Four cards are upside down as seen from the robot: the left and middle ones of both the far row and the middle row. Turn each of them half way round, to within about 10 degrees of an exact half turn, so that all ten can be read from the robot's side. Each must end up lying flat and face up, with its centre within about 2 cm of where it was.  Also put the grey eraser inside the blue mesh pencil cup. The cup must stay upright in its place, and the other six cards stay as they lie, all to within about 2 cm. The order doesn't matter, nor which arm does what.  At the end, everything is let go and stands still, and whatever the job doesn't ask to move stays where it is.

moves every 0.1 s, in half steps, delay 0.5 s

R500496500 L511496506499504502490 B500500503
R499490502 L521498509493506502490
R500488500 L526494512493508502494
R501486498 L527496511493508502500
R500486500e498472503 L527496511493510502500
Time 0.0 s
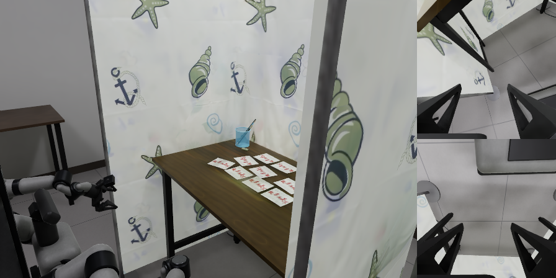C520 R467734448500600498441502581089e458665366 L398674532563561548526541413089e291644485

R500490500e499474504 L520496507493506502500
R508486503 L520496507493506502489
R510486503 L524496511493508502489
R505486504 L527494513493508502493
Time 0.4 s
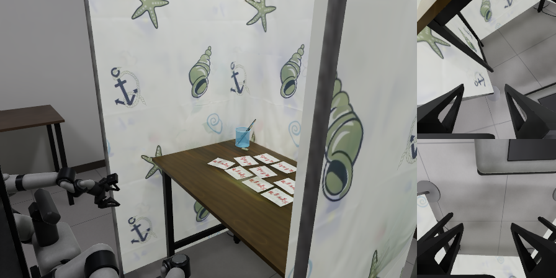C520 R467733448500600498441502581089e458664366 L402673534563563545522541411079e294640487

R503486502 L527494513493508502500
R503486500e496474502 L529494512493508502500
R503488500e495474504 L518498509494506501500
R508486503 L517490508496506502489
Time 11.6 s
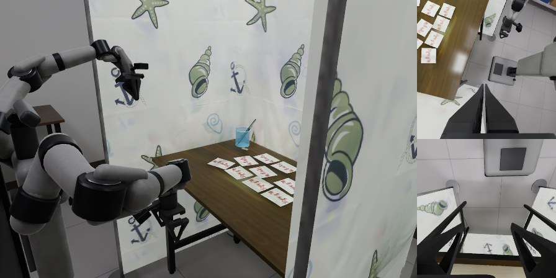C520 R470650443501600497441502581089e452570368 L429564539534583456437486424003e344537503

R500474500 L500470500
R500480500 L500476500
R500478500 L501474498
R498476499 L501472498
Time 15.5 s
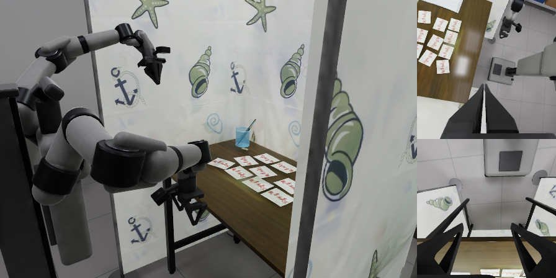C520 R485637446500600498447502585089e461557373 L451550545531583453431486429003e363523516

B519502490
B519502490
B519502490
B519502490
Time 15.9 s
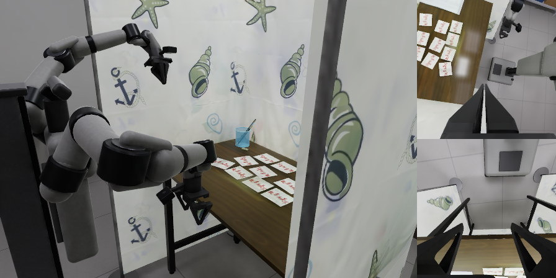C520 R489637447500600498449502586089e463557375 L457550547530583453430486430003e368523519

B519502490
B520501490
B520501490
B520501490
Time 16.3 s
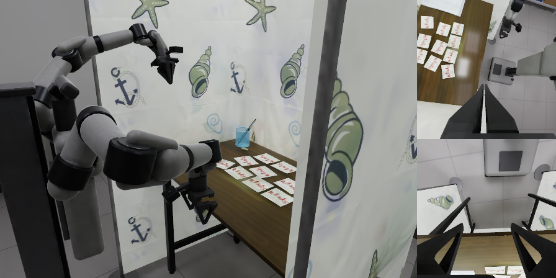C520 R493637448500600498451502587089e465557376 L463550548529583452428486432003e374523523

B520501490
B519501489
B519501489
B519501490
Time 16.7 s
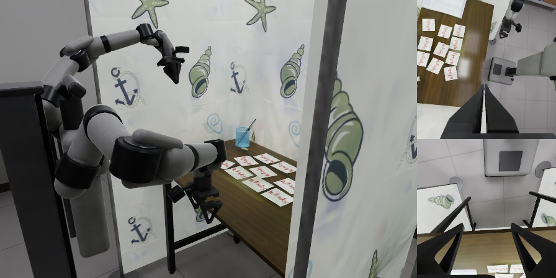C520 R497637449500600498453502588089e468557377 L469550550528583452427486434003e379523526

B519501490
B520501490
B520501490
B520501490
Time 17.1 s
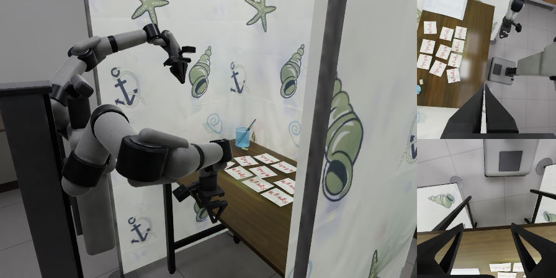C520 R501637449500600498455502589089e470557379 L475550551527583451425486435003e385523529

B520500490
B519500490
B519500490
B519501490
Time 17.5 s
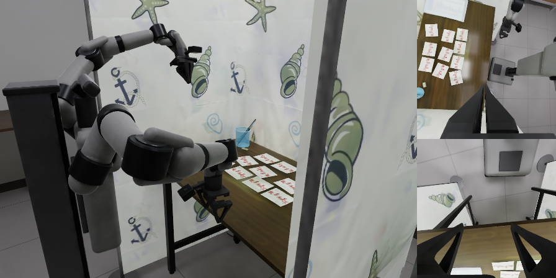C520 R505637450500600498457502590089e473557380 L481550552526583450424486437003e391523532

B519501490
B520501490
B520501490
B520501490
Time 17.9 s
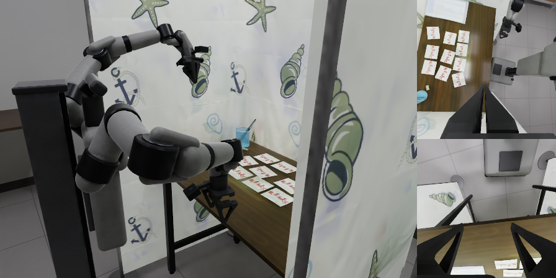C520 R509637450499600498459502591089e475557381 L487550553525583450423486438003e397523535

B520501490
B520501490
B519501490
B519501490
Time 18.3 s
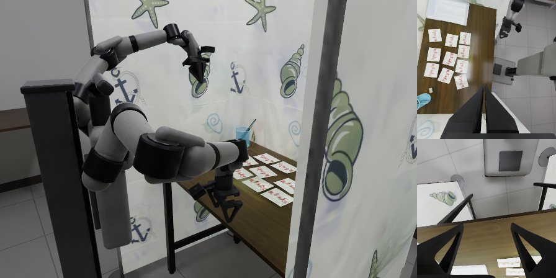C520 R513637450499600498460502592089e478557382 L493550553523583449421486440003e403523538

B519501490
B519501490
B520501489
B520501490
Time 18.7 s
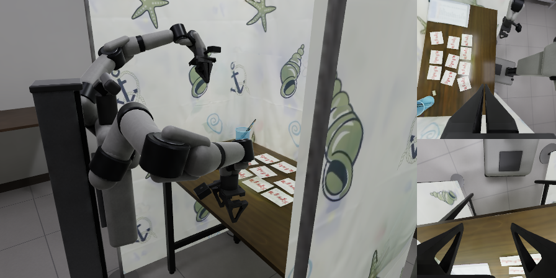C520 R517637451499600498462502593089e480557383 L500550554522583449420486442003e409523540

B520501490
B520501490
B520501490
B519501489
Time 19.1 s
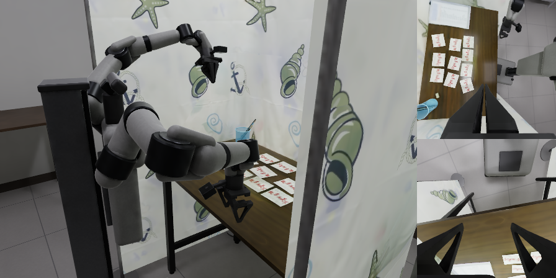C520 R521637451499600498464502593089e483557384 L506550554521583448419486443003e414523542

B519501490
B519501490
B520501490
B520501490
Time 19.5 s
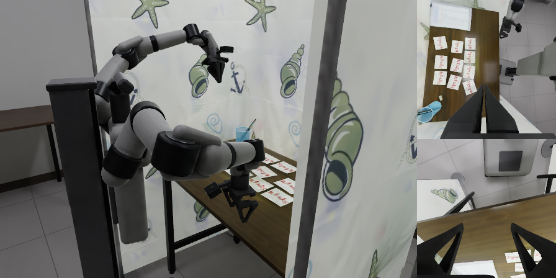C520 R525637451499600498466502594089e486557385 L512550555520583448418486445003e421523545

B520501490
B520501490
B519501490
B519501490
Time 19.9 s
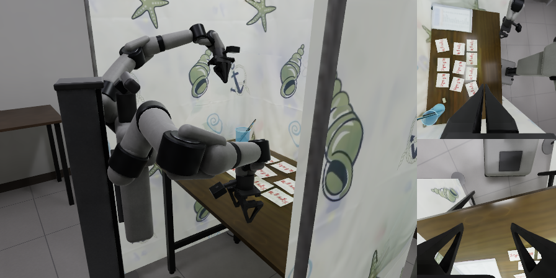C520 R529637451499600498468502595089e488557385 L518550555519583448416486447003e427523547

B519501490
B520501490
B520501490
B520501490
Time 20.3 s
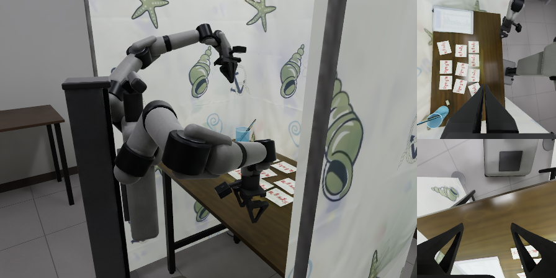C520 R533637451499600498470502596089e491557386 L525550555518583447415486449003e433523549

B520501489
B520501490
B520501490
B519501490
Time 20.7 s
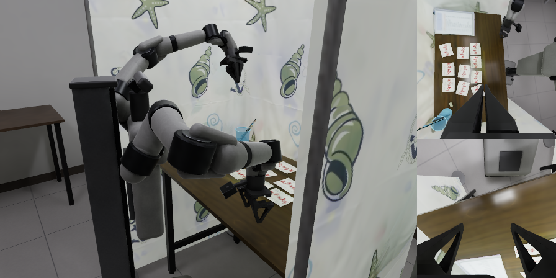C520 R537637450499600498473502596089e493557387 L531550555517583447414486451003e439523551

B519501490
B519501490
B519501490
B520501490
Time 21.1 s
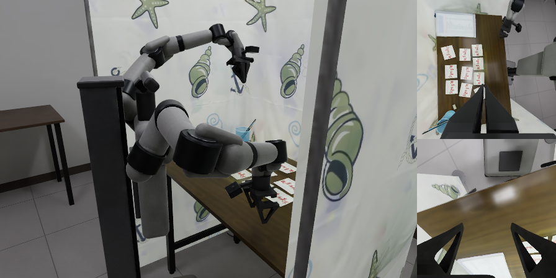C520 R541637450499600498475502597089e496557387 L537550555516583446413486453003e445523553

B520501490
B520501490
B520501490
B520501490
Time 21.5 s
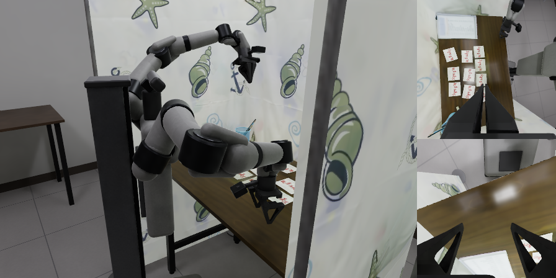C520 R545637450499600498477502597089e499557388 L544550554515583446412486454003e451523554

B520501490
B520501490
B519501490
B519501489
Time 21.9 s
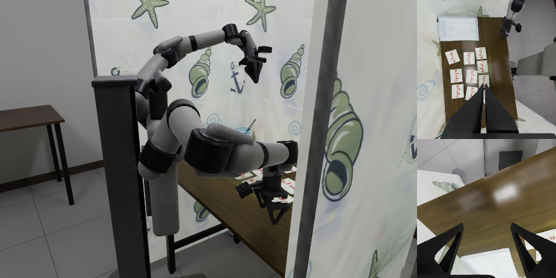C520 R549637449499600498479502598089e502557389 L550550554513583446411486456003e458523556

B519501490
B519501490
B520501490
B520501490
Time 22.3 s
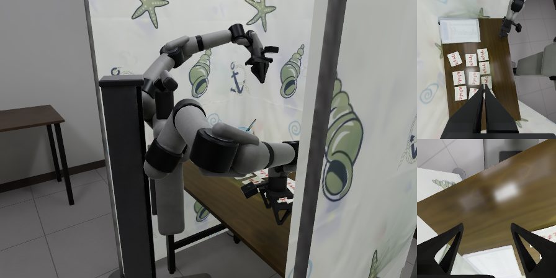C520 R553637448499600498481502598089e504557389 L556550553512583446410486458003e464523557

B520501490
B515501493
B510501496
B505500498
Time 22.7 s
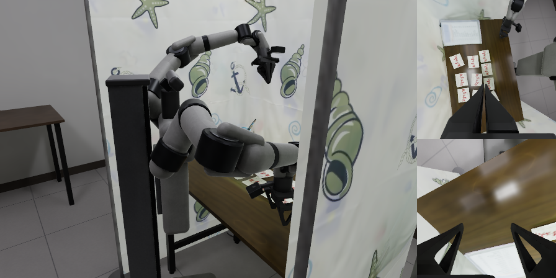C520 R557637448499600498483502599089e507557389 L562550552511583445409486460003e470523558

hold
hold
hold
hold
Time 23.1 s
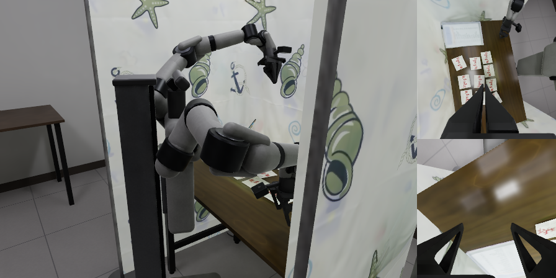C520 R561637447499600498485502599089e510557390 L568550552510583445409486462003e476523559

L502514498504500503500e502498500
L507552497513496508500e505502505
L509606495526492515500e508508512
L506652499537490519500e515512517
L496668501544494518500e517516519
L483666505548498514500e517516519
L474648508549502509500e515516519
L472620507544506504500e511516516
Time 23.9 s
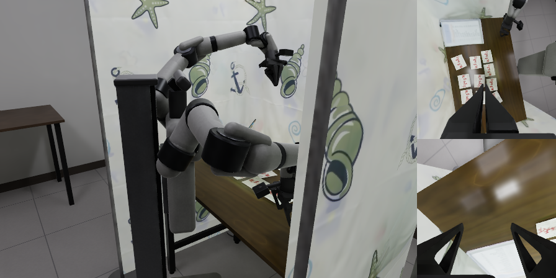C520 R561637447499600498485502599089e510557390 L569555550508586449409485460003e477523560

L477586504535508498500e510512514
L485550505523506498500e505508509
L493520507510502500500e501502504
L499504508
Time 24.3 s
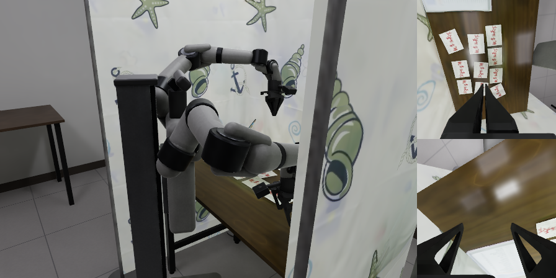C520 R561637447499600498485502599089e510557390 L568587549500598479412490454003e480526563

L501500508
L501500508
L501500506
L501500506
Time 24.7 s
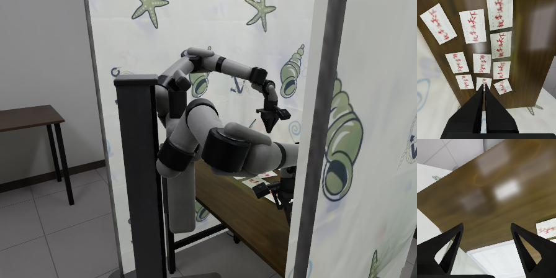C520 R561637447499600498485502599089e510557390 L564602549499600499410499457003e482529565

L501500506
hold
hold
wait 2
L512520502500502500500
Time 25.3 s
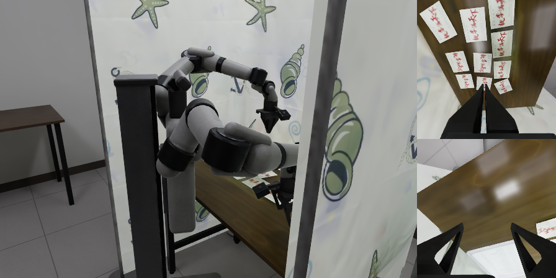C520 R561637447499600498485502599089e510557390 L564603550499600500410499457003e482529565

L522540504502502498500
L530558505502504500500
L534564502502506500500
L532556502
L531556499502506500500
L536558500504506499500
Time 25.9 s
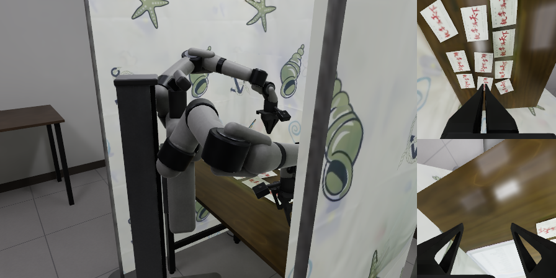C520 R561637447499600498485502599089e510557390 L565605551500600501410500456002e484530566

L533554498
L531556495500506502500
L536558500502506500500
L533556500
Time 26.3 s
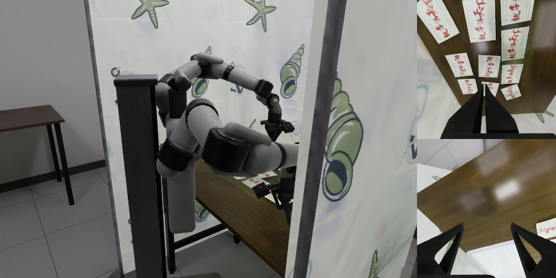C520 R561637447499600498485502599089e510557390 L571617553500600503409501458002e492534567

L534556494500506500500
L539550497500506498500
L538546494500506498500
L524528492
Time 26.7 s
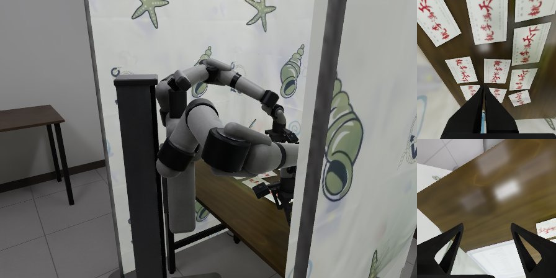C520 R561637447499600498485502599089e510557390 L577629555500600506409502459002e500540567

L524518492
L525516494500504498500
L525518494
L518518489
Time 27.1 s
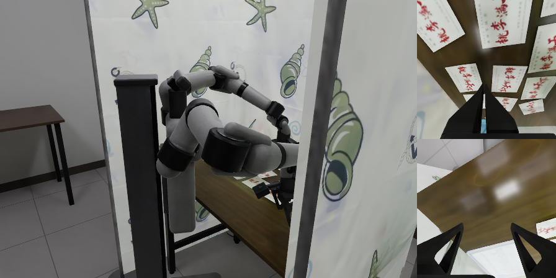C520 R561637447499600498485502599089e510557390 L583640557500600508408503461002e508547566

L516508491
L512504490
L510506490
L508510491
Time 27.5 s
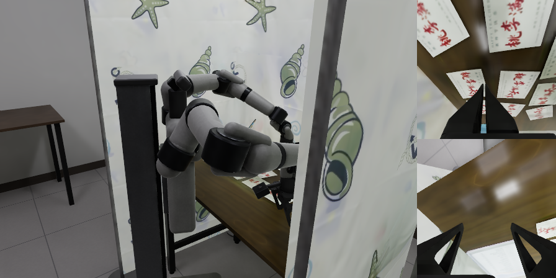C520 R561637447499600498485502599089e510557390 L586645557500600509407503463002e512551565

L508506491
L508504491
L508504491
L508500491
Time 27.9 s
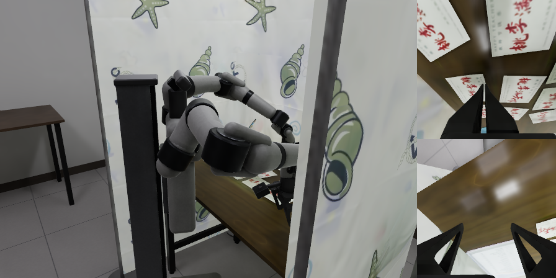C520 R561637447499600498485502599089e510557390 L588648557500600509407503463002e514553565

L508498491
L510494492
L510494492
L508494491
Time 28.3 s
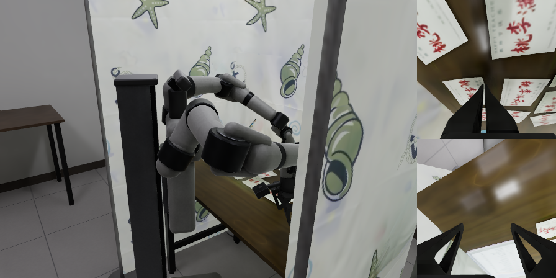C520 R561637447499600498485502599089e510557390 L587651557500600509407503463002e515554565

L508494491
L505494495
L505496497
L502496498
hold
